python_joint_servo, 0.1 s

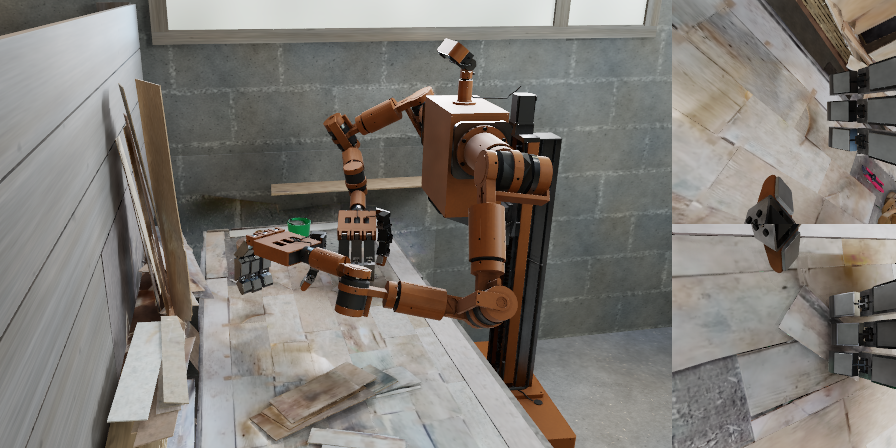R joints -31 68 -7 -104 -21 5 79, 253 -2 30, -22 -23 -95, -83 -46 31, 64, tips -132 -47 136, -166 -119 126, -146 -149 118, -119 -175 113. L joints -98 -54 -89 97 -112 -45 -105, 523 289 119, -14 3 -99, 99 -3 -14, 78, tips -133 51 135, -170 140 127, -146 168 126, -118 191 115. Camera 564 1836 851, -10 -93 -34, -99 11 0
right.servo_j([-0.541, 1.190, -0.115, -1.806, -0.359, 0.084, 1.380])
right.gripper.move(0.064)
right.move_thumb(-0.132, -0.047, 0.136)
right.move_index(-0.166, -0.119, 0.126)
right.move_middle(-0.146, -0.149, 0.118)
right.move_ring(-0.119, -0.175, 0.113)
left.servo_j([-1.707, -0.939, -1.552, 1.686, -1.960, -0.777, -1.841])
left.gripper.move(0.078)
left.move_thumb(-0.133, 0.051, 0.135)
left.move_index(-0.170, 0.140, 0.127)
left.move_middle(-0.146, 0.168, 0.126)
left.move_ring(-0.118, 0.191, 0.115)

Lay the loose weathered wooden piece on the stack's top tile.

right.servo_j([-0.536, 1.166, -0.103, -1.787, -0.363, 0.032, 1.389])
right.gripper.move(0.063)
right.move_middle(-0.145, -0.149, 0.118)
right.move_ring(-0.119, -0.174, 0.113)
left.gripper.move(0.077)
left.move_thumb(-0.133, 0.051, 0.136)
left.move_index(-0.169, 0.139, 0.128)
left.move_middle(-0.145, 0.168, 0.127)
